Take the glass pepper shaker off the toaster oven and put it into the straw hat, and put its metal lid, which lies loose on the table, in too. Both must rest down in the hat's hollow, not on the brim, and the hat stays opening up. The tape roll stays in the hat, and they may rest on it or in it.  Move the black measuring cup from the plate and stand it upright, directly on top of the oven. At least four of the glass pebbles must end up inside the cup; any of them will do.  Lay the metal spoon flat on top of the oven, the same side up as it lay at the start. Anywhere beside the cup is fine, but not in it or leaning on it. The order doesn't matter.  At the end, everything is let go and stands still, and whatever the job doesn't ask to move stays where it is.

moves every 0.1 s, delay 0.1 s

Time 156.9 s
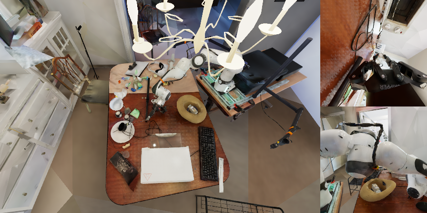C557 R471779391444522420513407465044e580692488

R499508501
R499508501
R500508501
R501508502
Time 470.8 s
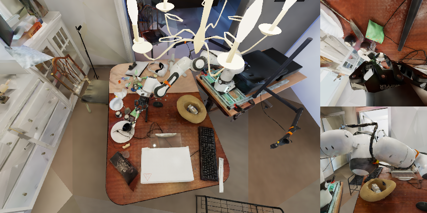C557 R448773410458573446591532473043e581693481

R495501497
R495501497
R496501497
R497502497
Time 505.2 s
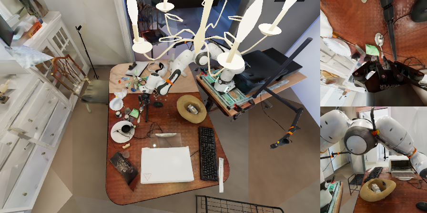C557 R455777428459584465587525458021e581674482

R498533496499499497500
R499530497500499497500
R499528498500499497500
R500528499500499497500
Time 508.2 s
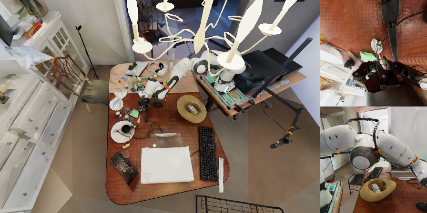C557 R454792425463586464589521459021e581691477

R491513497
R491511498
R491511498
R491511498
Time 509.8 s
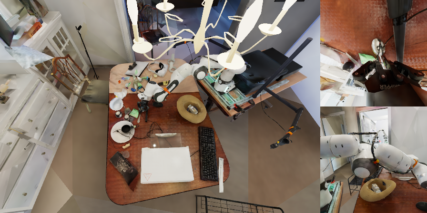C557 R451797424461585464588522458021e583703472

R502502501
R502502500
R502502500
R502502500
R502502500
R502502500
R502502500499500499480
R502502500499500499480
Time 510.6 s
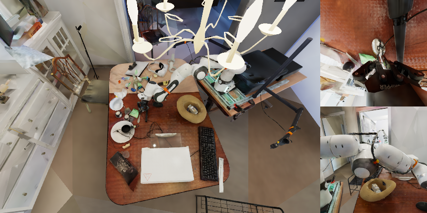C557 R451797424461585464588522458019e583703472

R502502500500499499483
R503503500500499499485
R503503500500500499486
R503503500500500499486
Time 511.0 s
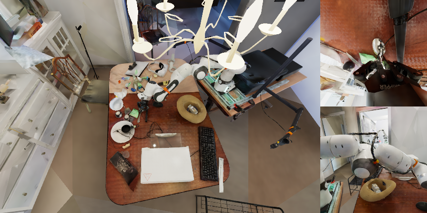C557 R451797424461585463588522458015e583703473

R502503500
R503503500
R503503500
R502503500
R502500500
R502497500
R503491501
R504486501
R505480502500500499487
R506473503500500499494
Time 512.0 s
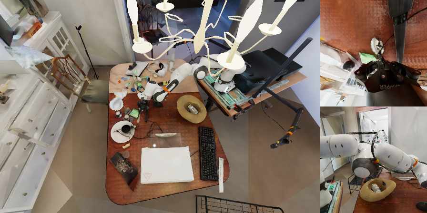C557 R451796424462585463589521459000e583701473

R504467503
R500500500
R500500500
R500503499
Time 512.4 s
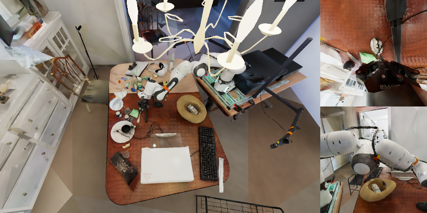C557 R453795425464585463589520459001e582697475

R496496499
R496494499
R496494499
R495490499500500501514
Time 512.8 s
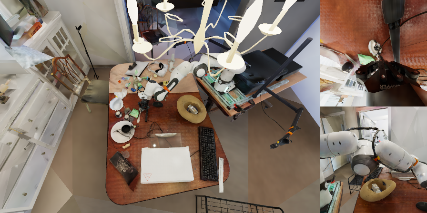C557 R453797425464586463589520459001e582698475

R494485498500500501505
R494481498500500501509
R494475498
R495469500500500501515
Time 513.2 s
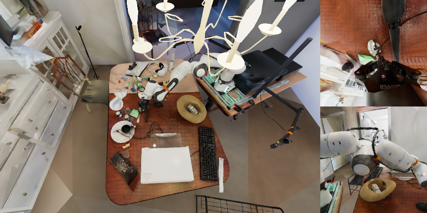C557 R453796425464585463589520459010e582698475

R497464501500500501509
R500462502500500500515
R503462503500500500508
R504468502500500500506
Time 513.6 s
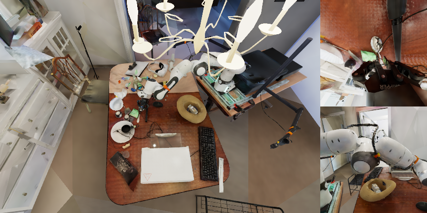C557 R452791425463585463589521459027e581694476

R504475501
R504481500
R503485499
R501486499
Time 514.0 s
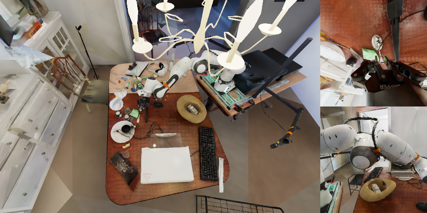C557 R452788426464586463590520460031e581689477

R500485499
R501486499
R503491499
R504497499
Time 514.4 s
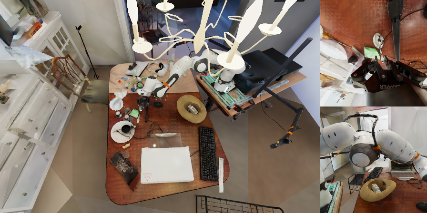C557 R452784426462585463589522460031e581687478

R504502499
R502504499
R500504499
R498502500
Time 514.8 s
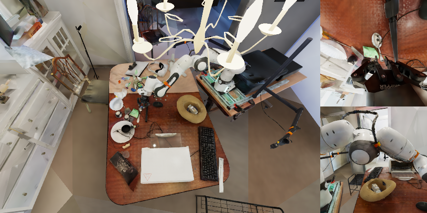C557 R453784426463585463589520459031e580684479

R497501500
R497500500
R497500500
R497501500
R497501500
R497501500
R497501500
R498501500
R498502500
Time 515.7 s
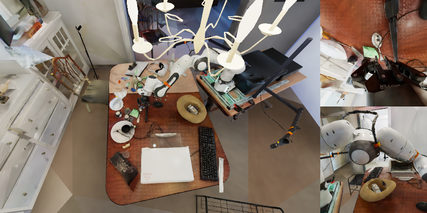C557 R453783426463585463589521459031e580684479

R499502499
R499502499
hold
hold
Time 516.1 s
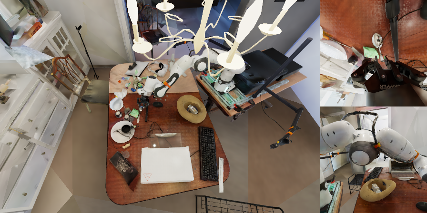C557 R452784426463585463589521459031e580685478

hold
hold
hold
hold
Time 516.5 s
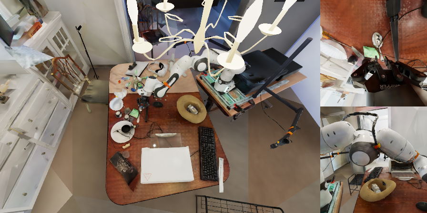C557 R452784425463585463589521459031e581686478

hold
R501501503499502499504
R501502505498504498500
R500503508497507497508
R500504510496508497505
R499504511496509497508
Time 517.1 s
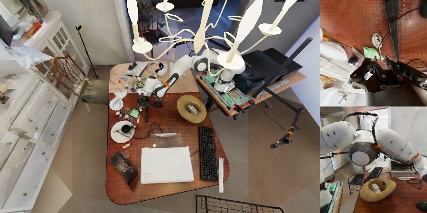C557 R452784426463585463588519456038e580686478

R499504511496509497500
R498504510496509497508
R498504509495509497500
R498504509495510497507
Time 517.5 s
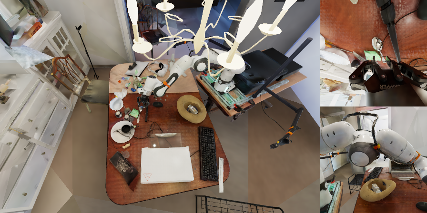C557 R452786429463585463585515449047e580686479

R498504510495510497500
R497503510495510498508
R497503510495510498505
R496503510495510498508
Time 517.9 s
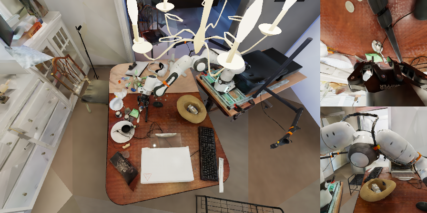C557 R452787431463585462581510442056e580687480

R496503510496510498500
R496504510496510498508
R496504509496510499500
R496505508495510499507
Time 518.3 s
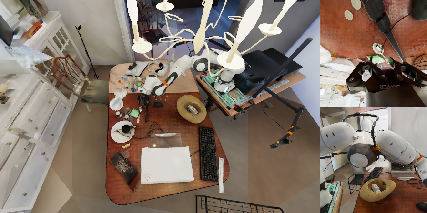C557 R451788434462585462576505435065e580688481

R496506508495509499500
R494511506496507499500
R493515505498505500500
R493514503498504500500
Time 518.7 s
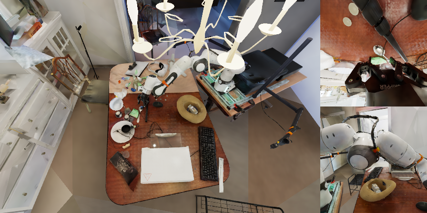C557 R451790436461584462572501430070e580690481

R494514499499503500500
R494512497
R494510496
R495509497
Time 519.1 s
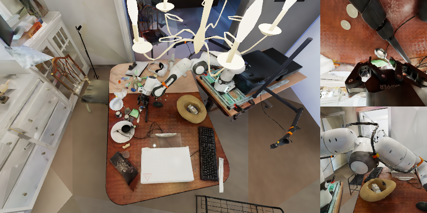C557 R450794436461584462571501429070e581695479

R495509498
R495509499
R495509500
R496507501
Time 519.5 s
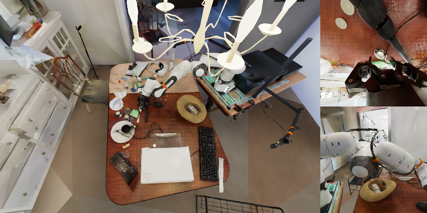C557 R449796435461584462571501429070e582700477

R496505502
R497503502
R498501502
R499500502
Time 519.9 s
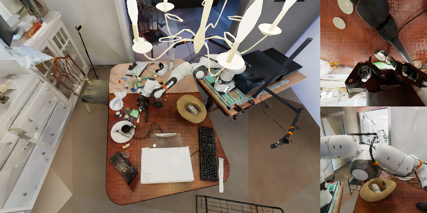C557 R448798434460584462570501429070e583704476

R499501502
R500501502
hold
hold
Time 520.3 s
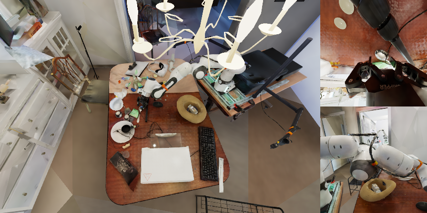C557 R448798435460584462570501428070e583704476

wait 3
R501502501
R502503501
R503505501
R504506502
R503504502
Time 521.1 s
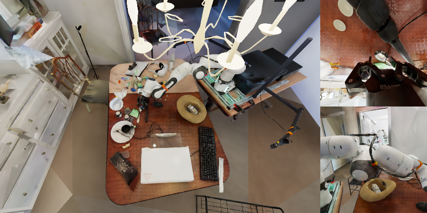C557 R449799435461584463569500428070e583705476

R502503502
R501501502
hold
hold
hold
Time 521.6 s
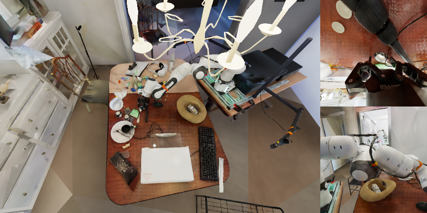C557 R449799435461584463569500428070e583705476

hold
hold
R501498500
R502498499
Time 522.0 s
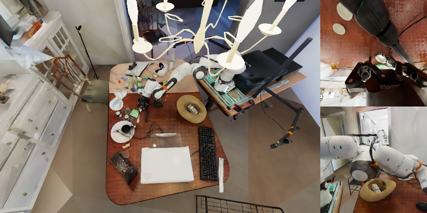C557 R449800436460584463569501427070e583705476

R502498499
R502498499
R501498498
R500498498
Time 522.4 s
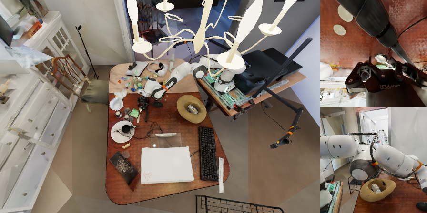C557 R449800436460584463569501428070e583704477

R499498498
hold
hold
hold
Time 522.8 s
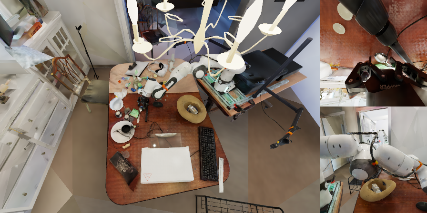C557 R449799435460584463570501428070e582703477

hold
R500500500500500500460
R500500500500500500460
R500500500500500500460
R500501500500500500460
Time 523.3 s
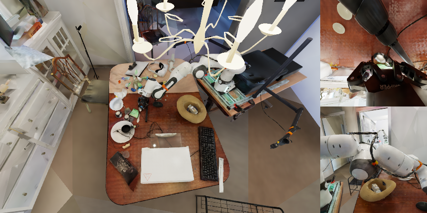C557 R449799435460584463569501428054e582703477

R500502501500500500460
R500502501500500500460
R500502501500500500460
hold
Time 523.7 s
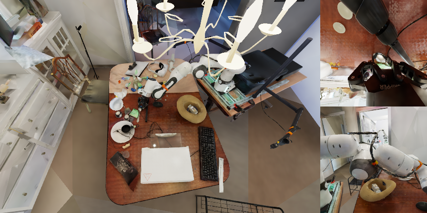C557 R449799435460584462570501428052e582703477

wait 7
R500498500
R500495500
R501490500
R501486500
R502480500
R502474500
R503470500
R505468501
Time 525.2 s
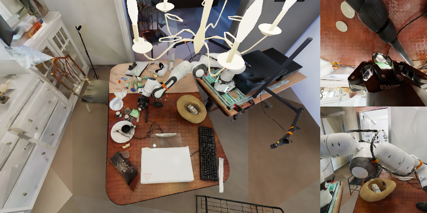C557 R449797435460584462570501428052e582700478

R506469501
R508470501
R508477501
R508483501
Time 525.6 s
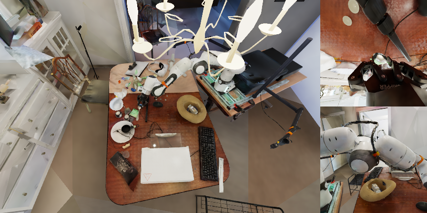C557 R449790436460583462570501429052e581693480

R507488501
R506491500
R504491500
R503491500
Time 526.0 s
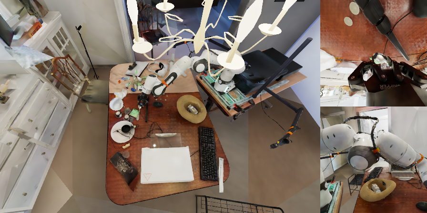C557 R450789436460584462570501429051e580689481

R504492499
R506496499
R506501498
R505504499
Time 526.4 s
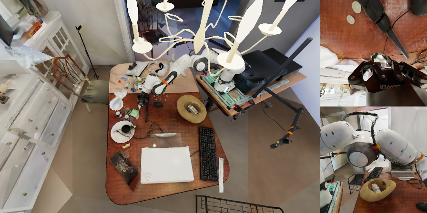C557 R450785436460583462570501428051e580686481

R502505499
R500503500
R498501500
R497500500
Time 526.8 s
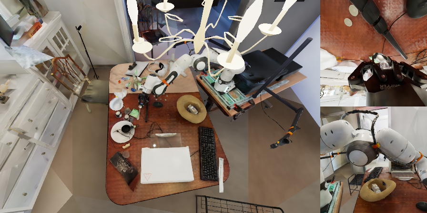C557 R451786436461584462570500428051e580685482

R497500500
R497500500
R497500500
R497500500
R497500500
R498501500
R498501500
R499502499
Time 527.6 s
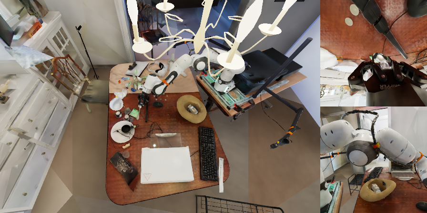C557 R451786436460584462569501428051e580685482

R499502499
R500503499
R500502499
R500502499
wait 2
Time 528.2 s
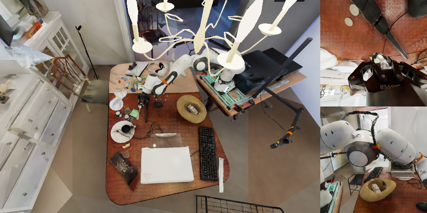C557 R451787436460584462569501428051e580686481

hold
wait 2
R509499493
R518499486500502500490
R529499478500503500490
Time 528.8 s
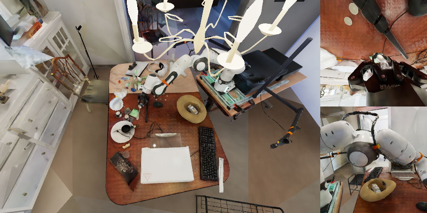C557 R451787435460583462569501428051e580686481

R540497472500504500490
R547494471500505499490
R551492473501505499490
R552491476501505498490
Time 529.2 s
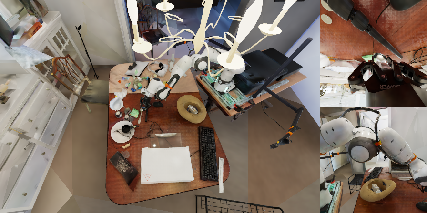C557 R457788425457582462567501426051e581681478

R552492479502506498490
R549493479502508498490
R546494478502511498490
R541495474502513498490
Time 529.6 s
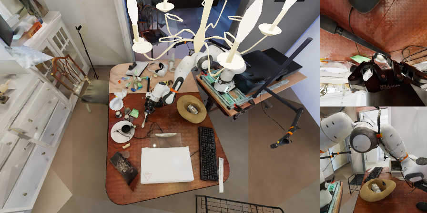C557 R469788414455582464563500422051e582673471

R537496472502515499490
R533496470502515499490
R530497469502516500490
R526498471502516500490
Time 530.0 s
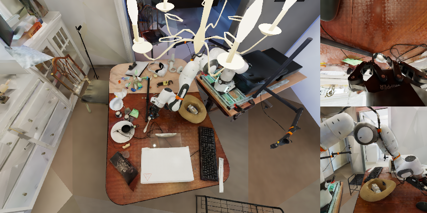C557 R478789401452582471552500415051e587670456

R523499472502516500490
R515501478501516500490
R508505484501516500490
R501511491501515500490
